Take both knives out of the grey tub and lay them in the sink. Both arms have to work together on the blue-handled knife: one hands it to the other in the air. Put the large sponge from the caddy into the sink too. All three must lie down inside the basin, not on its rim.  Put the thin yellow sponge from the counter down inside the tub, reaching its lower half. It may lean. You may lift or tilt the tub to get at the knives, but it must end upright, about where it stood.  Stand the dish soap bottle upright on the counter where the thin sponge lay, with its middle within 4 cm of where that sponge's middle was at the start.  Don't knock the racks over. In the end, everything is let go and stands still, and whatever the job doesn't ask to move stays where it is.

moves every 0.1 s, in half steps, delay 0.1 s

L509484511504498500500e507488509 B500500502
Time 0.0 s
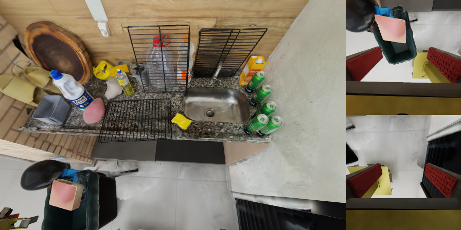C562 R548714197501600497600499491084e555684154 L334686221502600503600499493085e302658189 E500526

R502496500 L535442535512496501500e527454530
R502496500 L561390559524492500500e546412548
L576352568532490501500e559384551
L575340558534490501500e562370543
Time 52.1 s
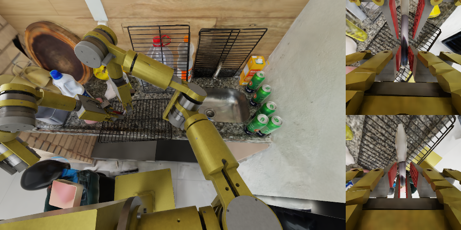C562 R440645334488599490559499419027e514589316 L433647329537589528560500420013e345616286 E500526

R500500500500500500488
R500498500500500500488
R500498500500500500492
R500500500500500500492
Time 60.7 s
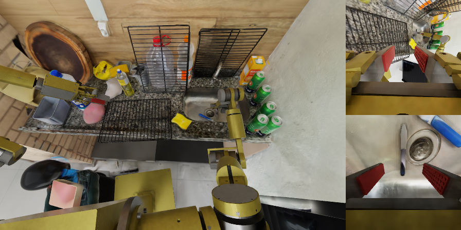C562 R578717378503594533400500509079e566653277 L422626337567573516574433495042e325615286 E500526

R502488500
R500488502
R500488500
R500486500
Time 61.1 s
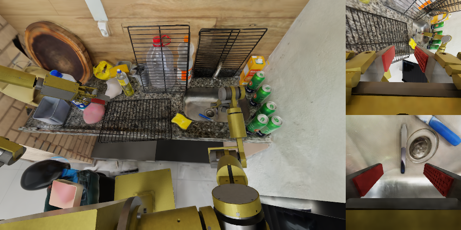C562 R578714378503594533400500509081e567653278 L423625337567573516574433495042e325615286 E500526

R500488500
R500488502
R500494500
R500494500 Le492492501
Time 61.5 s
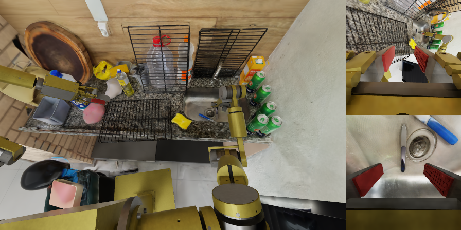C562 R578712378503594533400500509081e567652278 L423625337567573516574433495042e325614286 E500526

R500492500 Le490492501
R500492500
R500492500
R498494500
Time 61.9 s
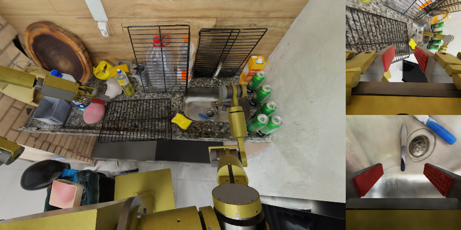C562 R578711378503594533400500509081e567652278 L423625337567573516574433495042e324614286 E500526

R500494500
R500494500
R498494500
R500494500
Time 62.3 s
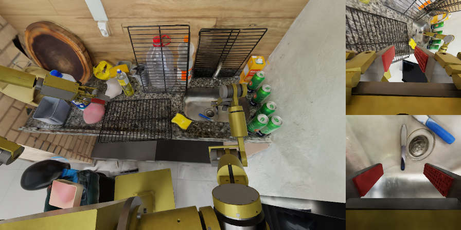C562 R578710378503594533400500509081e567652279 L423625337567573516574433495042e324614286 E500526

R500496502
R500494502
R500494500
R500494500
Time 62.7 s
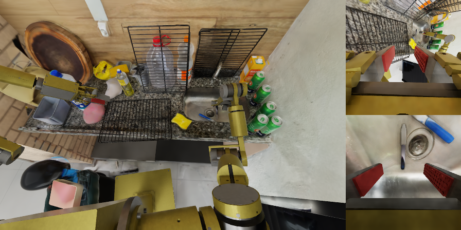C562 R578709379503594533400500509081e567651279 L423625337567573516574433495042e324614286 E500526

R500494500
R500494500
R500496500
hold
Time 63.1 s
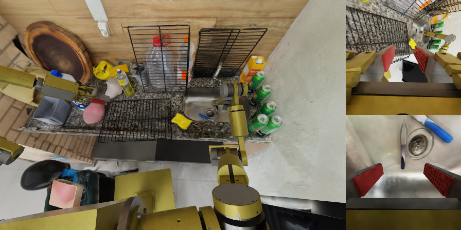C562 R578708379503594533400500509081e567651279 L423625337567573516574433495042e324614286 E500526

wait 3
R483492504500496500500e500498502
R438474512499486504500e498490514
R381452514497472506500e496478530
R335434507497460506500e494468544
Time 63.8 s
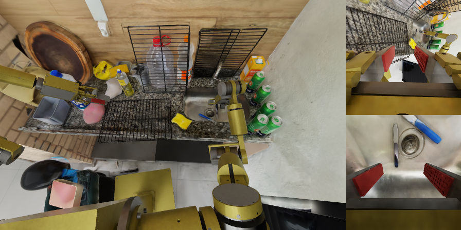C562 R569704380499595532400498501081e567649282 L423625337567573516574433495042e324614286 E500526

R310424486493450505500e491458551
R304422455488442500500e488448559
R318426426487436494500e488442559
R348436400486436488500e486440555
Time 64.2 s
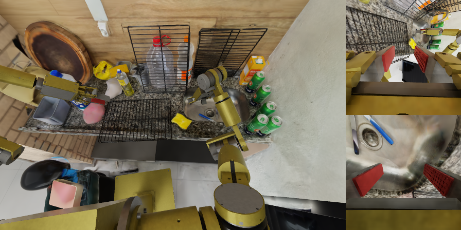C562 R529689373486597521407494463081e565640293 L423625337567573516574433495042e324614286 E500526

R389448384482440481500e485440550
R429460385483444477500e486444544
R461470400487454478500e487452533
R484478423490466483500e493464523
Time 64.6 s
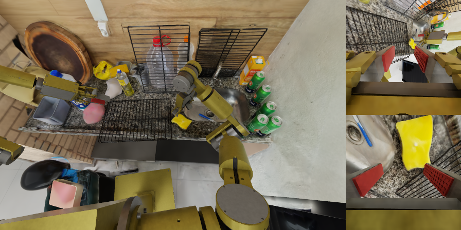C562 R508679349493600503430498428081e562629303 L423625337567573516574433495042e324614286 E500526

R496486457493480489500e496478514
R500494486499492496500e497490506
hold
hold
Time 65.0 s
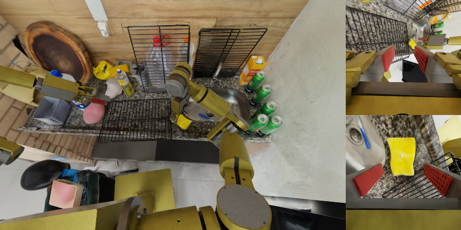C562 R506677341500600499440499420081e561625305 L423625337567573516574433495042e324614286 E500526

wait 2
R500504500
R500508500
R500516500
R502522502
R502524502500498500500
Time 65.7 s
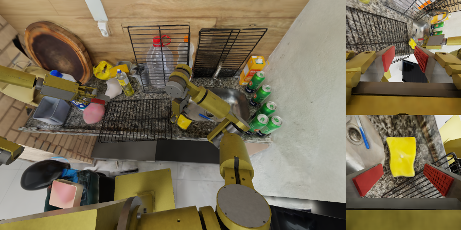C562 R506679341500600500440500420081e562626305 L423625337567573516574433495042e324614286 E500526

R502524502
R502524500
R502524500500498500500
R502522500
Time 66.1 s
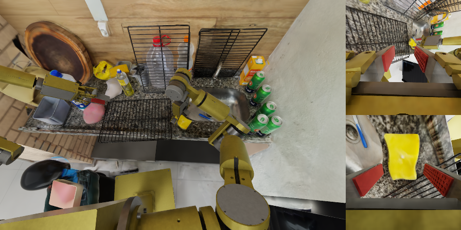C562 R506684341500600500441500419081e563628303 L423625337567573516574433495042e324614286 E500526

R502520500
R500520498
R500520498
R500520500
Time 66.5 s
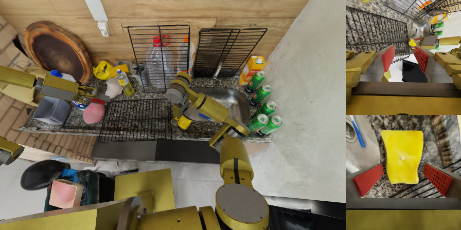C562 R507688341499600500442500419081e563630302 L423625337567573516574433495042e324614286 E500526

R502518500
R500510500
R500506500
R500506500
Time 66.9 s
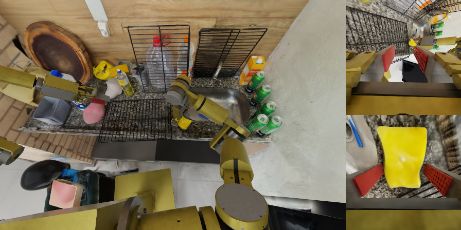C562 R507691342500600500442500419081e564631301 L423625337567573516574433495042e324614286 E500526

R500504498500500500495
R500502500500500500495
R500500500500500500495
R500500500500500500492
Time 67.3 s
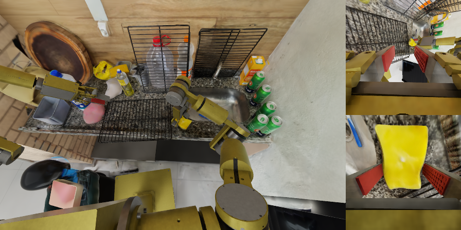C562 R507692341500600500442500419077e564632301 L423625337567573516574433495042e324614286 E500526

R500498500500500500492
R500498500500500500492
R500500500500500500492
R500500500500500500492
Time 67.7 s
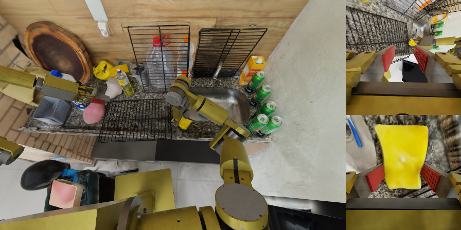C562 R507692341500600500442500419067e564632301 L423625337567573516574433495042e324614286 E500526

R500498500500500500495
R500498500498500500492
R500500500500500500495
R500500500500500500495
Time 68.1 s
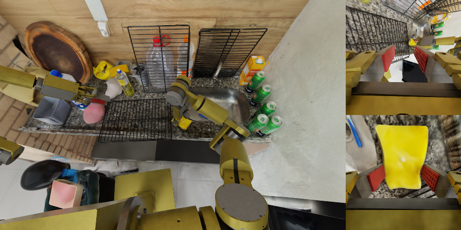C562 R507692342500600500442500419065e564631301 L423625337567573516574433495042e324614286 E500526

R500496500500500500495
R500490500500500500506
R500482500
R500476500
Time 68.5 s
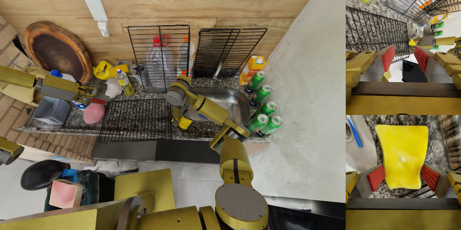C562 R507692341500600499442500419065e564631301 L423625337567573516574433495042e324614286 E500526

R500474502
R500474502
R500480500
R500486500
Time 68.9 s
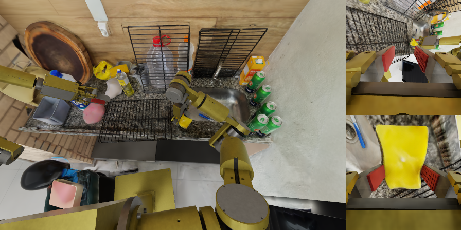C562 R507687341500600499442499419065e563629302 L423625337567573516574433495042e324614286 E500526

R500492500
hold
hold
hold
